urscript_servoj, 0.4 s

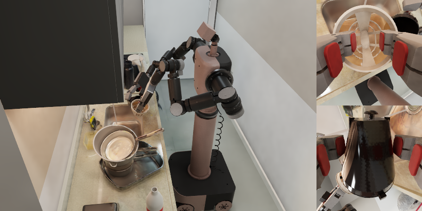R joints -71 47 -152 112 39 -12 -72, 522 -88 81, 47 81 -34, -48 -8 -87, 88. L joints -152 -106 126 -101 -37 122 -51, 474 108 187, 32 -38 -87, -38 -89 25, 60. Camera 510 1557 1190, -9 -82 -56, -99 11 0
servoj([-1.2418, 0.8193, -2.6462, 1.9569, 0.6843, -0.2155, -1.2622]) # right
rq_move(43) # right
servoj([-2.6610, -1.8548, 2.1985, -1.7651, -0.6488, 2.1376, -0.8988]) # left
rq_move(111) # left

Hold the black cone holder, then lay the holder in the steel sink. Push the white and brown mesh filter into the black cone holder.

servoj([-1.2038, 0.8961, -2.6219, 1.8920, 0.9209, -0.2539, -1.2962]) # right
rq_move(163) # right
servoj([-2.5638, -1.7939, 2.1167, -1.8489, -0.6966, 2.0353, -0.7253]) # left
rq_move(51) # left
